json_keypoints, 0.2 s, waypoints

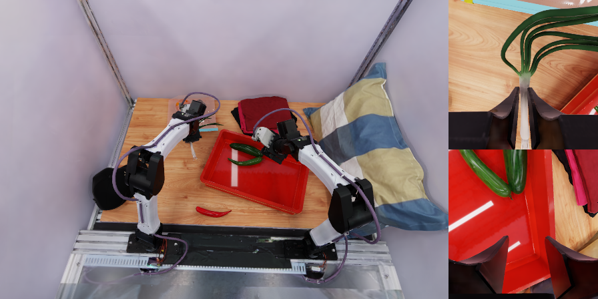R 369 -178 134, 48 28 -83, 84 -42 34, 51. L 429 197 115, 47 20 -86, 29 -96 -7, 12. Camera -166 32 995, 53 1 -85, 3 -100 1
{"right": {"points": [311.7, -211.9, 233.6, 338.9, -163.3, 121.6, 398.7, -193.1, 145.6]}, "left": {"points": [371.7, 172.3, 217.6, 433.1, 181.6, 113.8, 424.1, 211.9, 116.0]}}

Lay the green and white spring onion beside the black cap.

{"right": {"points": [315.7, -203.9, 231.6, 342.7, -155.0, 119.5, 403.0, -185.2, 143.8]}, "left": {"points": [382.1, 202.4, 240.6, 449.3, 214.8, 141.4, 443.1, 233.8, 141.6]}}
